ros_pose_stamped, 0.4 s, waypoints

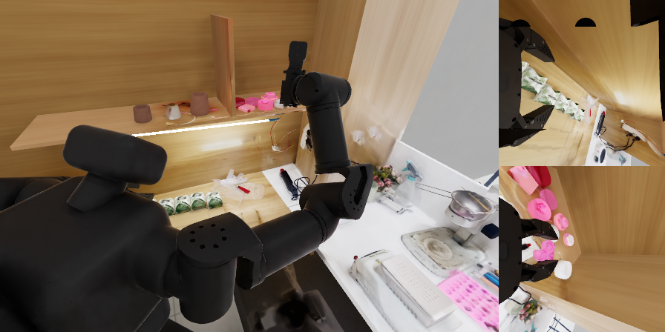R 696 -184 511, 91 17 -39, 19 -98 0, 56. L 372 333 117, 77 -24 -59, -27 -96 3, 108. Camera -157 -373 799, 74 33 -58, 41 -91 0
right_pose: {position: {x: 0.6960, y: -0.1840, z: 0.5108}, orientation: {x: -0.830, y: -0.077, z: -0.550, w: 0.052}}
right_gripper: {position: 0.0560}
left_pose: {position: {x: 0.3720, y: 0.3327, z: 0.1173}, orientation: {x: 0.884, y: -0.115, z: 0.448, w: 0.075}}
left_gripper: {position: 0.1078}

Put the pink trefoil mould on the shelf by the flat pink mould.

right_pose: {position: {x: 0.7523, y: -0.1751, z: 0.5008}, orientation: {x: -0.830, y: -0.096, z: -0.546, w: 0.062}}
right_gripper: {position: 0.0157}
